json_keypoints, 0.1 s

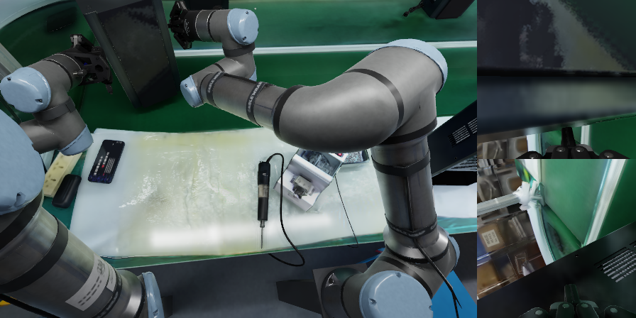R 807 110 255, 62 67 -40, -50 -5 -86, 1. L 713 314 240, 89 -11 -45, -46 -4 -89, 0. Camera 77 0 753, 44 -10 -89, -11 -99 5
{"right": {"points": [732.6, 28.8, 303.0, 812.4, 110.1, 264.1, 801.9, 109.1, 246.2]}, "left": {"points": [606.5, 327.0, 294.3, 708.2, 313.5, 231.1, 717.5, 314.2, 249.2]}}

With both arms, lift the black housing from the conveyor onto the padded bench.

{"right": {"points": [701.0, 31.8, 311.5, 783.7, 110.3, 272.7, 773.4, 109.8, 255.1]}, "left": {"points": [595.7, 322.8, 300.0, 696.8, 302.0, 237.9, 705.8, 302.2, 255.7]}}
